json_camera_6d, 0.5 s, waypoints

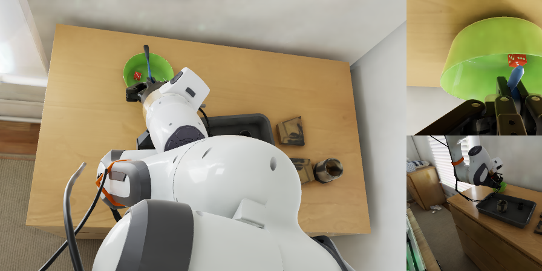R -119 -120 854, -28 -41 87, -96 8 -27, 7. Camera 850, 23 -30 -93
{"arm": {"position": [-0.119, -0.120, 0.854], "rotation": [-0.041, 0.907, 0.419, -0.960, 0.080, -0.268], "gripper": 0.007}}

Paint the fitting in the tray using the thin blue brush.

{"arm": {"position": [-0.120, -0.117, 0.866], "rotation": [-0.045, 0.899, 0.435, -0.961, 0.081, -0.266], "gripper": 0.000}}
